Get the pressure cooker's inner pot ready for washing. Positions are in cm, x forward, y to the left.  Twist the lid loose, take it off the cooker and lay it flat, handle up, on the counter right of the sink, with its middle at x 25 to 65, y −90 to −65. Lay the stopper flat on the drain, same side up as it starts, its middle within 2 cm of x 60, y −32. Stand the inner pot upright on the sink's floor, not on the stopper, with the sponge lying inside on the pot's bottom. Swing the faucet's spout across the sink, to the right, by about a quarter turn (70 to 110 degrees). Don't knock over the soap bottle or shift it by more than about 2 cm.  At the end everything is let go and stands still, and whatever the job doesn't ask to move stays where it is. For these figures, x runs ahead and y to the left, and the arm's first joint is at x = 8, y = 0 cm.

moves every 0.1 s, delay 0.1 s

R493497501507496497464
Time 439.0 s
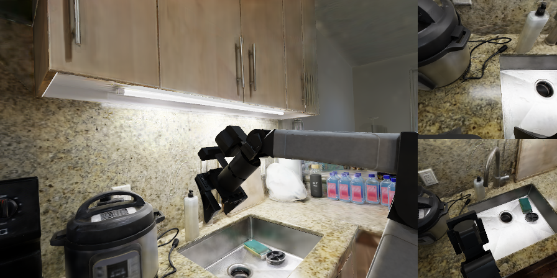C499 R502553387447566553571500570074

R486493502513492495464
R480490503519488492478
R479490505522487491500
R480490508524488490505
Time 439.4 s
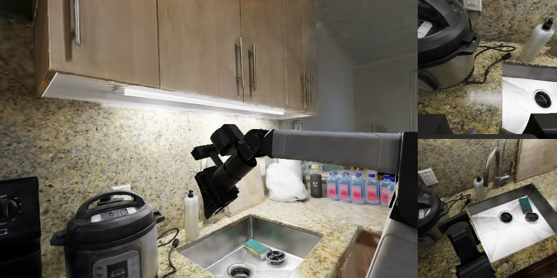C499 R497550386443561556562488577039

R481492510524488489500
R481495509524489488500
R481499509524489487500
R480503509524489486500
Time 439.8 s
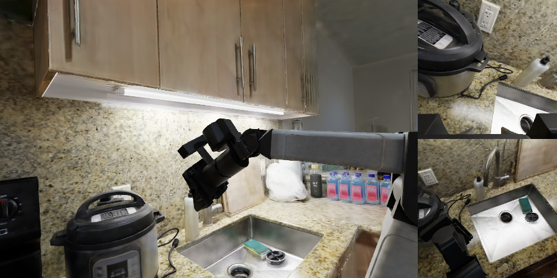C499 R491544387439551561552468579038

R480506509523488485500
R479505509523488484500
R477505509523488485500
R476506508524488485500
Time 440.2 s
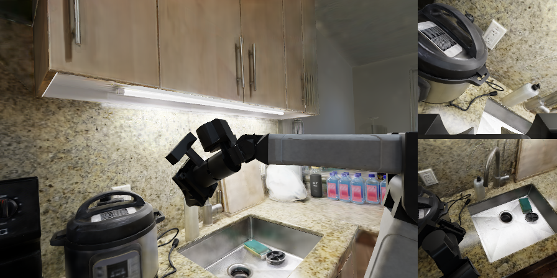C499 R485540388434541563539446575038

R476508507524488484500
R475507507524488484500
R474506506524488485500
R475506506524487485500
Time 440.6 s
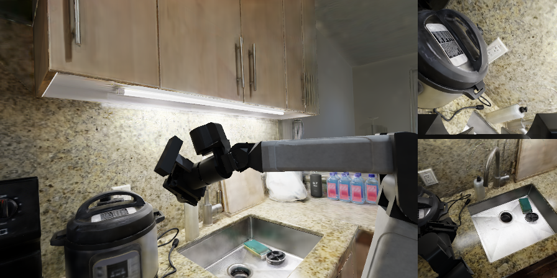C499 R478537390430532563523426564038

R474506505524487485500
R473507504524486485500
R470508502523485485500
R464510499523485484500
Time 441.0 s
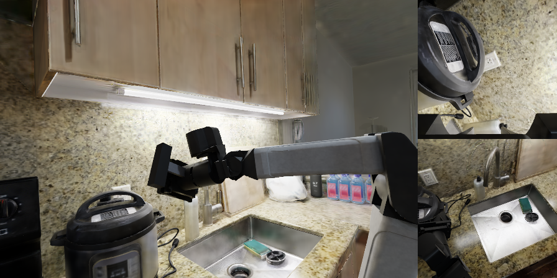C499 R473533392426524563510411545038

R460511498521486484500
R464514496516489486500
R468513496513491488500
R473507497511493491500
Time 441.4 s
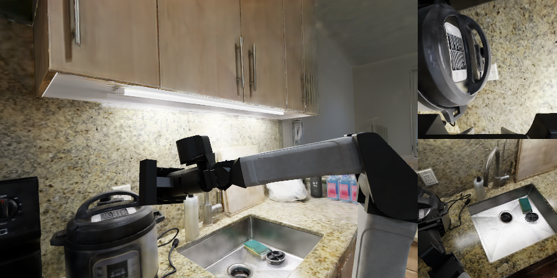C499 R464534393422522559495404528038

R474503497510494493500
R476502497508495494500
R479504497507496495500
R481506497506497495500
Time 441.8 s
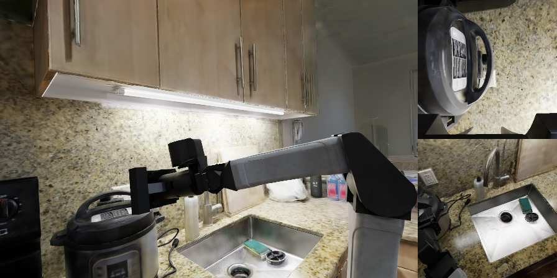C499 R459533393421520558489402519038

R482509498505498494500
R481509498504498494500
R484509499504498495500
R488510499503499495500
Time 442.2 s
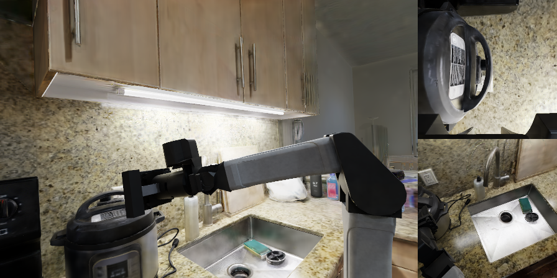C499 R455532392420519557486402514038

R491511499502499496500
R492511499501500496500
R492512499500500496500
R492512499500500497500
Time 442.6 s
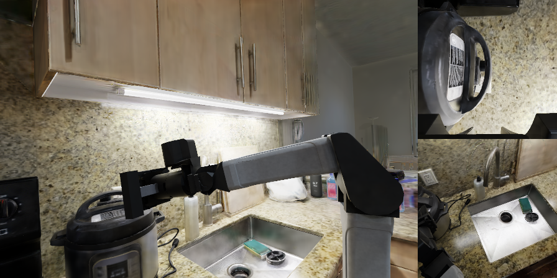C499 R455532392420519557485402512038

R494511499500500497500
R497507500
R500503500
hold
